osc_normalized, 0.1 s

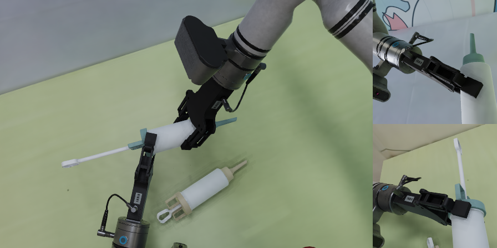R 335 -35 193, -19 60 -78, 93 -14 -33, 43. L 345 26 191, 78 -61 16, 16 -5 -99, 51. Camera 172 42 894, 24 -12 -96, -44 -90 0

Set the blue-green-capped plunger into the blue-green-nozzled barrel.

[0.000, 0.000, 0.000, 0.000, 0.000, 0.000, -0.28, 0.000, 0.000, 0.000, 0.000, 0.000, 0.000, -0.18]
